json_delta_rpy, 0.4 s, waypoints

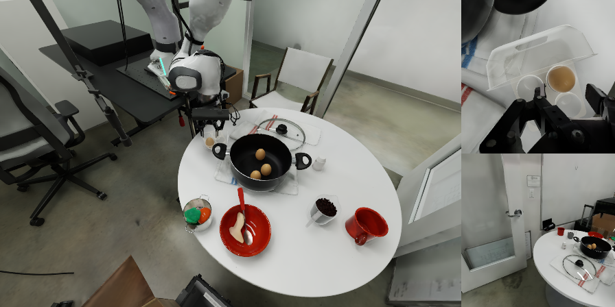R 334 -133 73, 2 -12 -99, -76 -64 6, 53. Camera 775 -556 631, -40 53 -75, 79 61 1

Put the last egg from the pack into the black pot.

{"arm": {"position": {"x": 1.1, "y": -2.6, "z": -27.7}, "rotation": {"roll": 0.0, "pitch": -0.1, "yaw": -0.4}}}
